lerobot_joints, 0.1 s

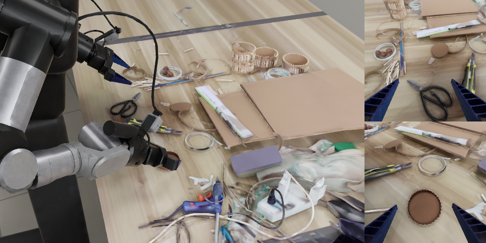R joints 23 -38 27 -120 -29 22 -106, 265 -131 44, 65 49 -58, 60 -80 0, 103. L joints 50 18 -12 -141 11 27 94, 245 214 122, 81 -14 -57, -17 -99 0, 103. Camera 6 -1067 891, 25 76 -60, 95 -32 0
{"right_j1.pos": 22.7, "right_j2.pos": -37.7, "right_j3.pos": 26.8, "right_j4.pos": -120.0, "right_j5.pos": -28.8, "right_j6.pos": 21.5, "right_j7.pos": -105.6, "right_grip.pos": 100, "left_j1.pos": 49.7, "left_j2.pos": 18.1, "left_j3.pos": -12.3, "left_j4.pos": -141.4, "left_j5.pos": 10.6, "left_j6.pos": 27.4, "left_j7.pos": 93.9, "left_grip.pos": 100}

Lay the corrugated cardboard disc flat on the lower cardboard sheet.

{"right_j1.pos": 20.6, "right_j2.pos": -36.3, "right_j3.pos": 28.0, "right_j4.pos": -116.5, "right_j5.pos": -28.8, "right_j6.pos": 20.4, "right_j7.pos": -106.1, "right_grip.pos": 100, "left_j1.pos": 49.7, "left_j2.pos": 18.1, "left_j3.pos": -12.3, "left_j4.pos": -141.4, "left_j5.pos": 10.6, "left_j6.pos": 27.4, "left_j7.pos": 93.9, "left_grip.pos": 100}
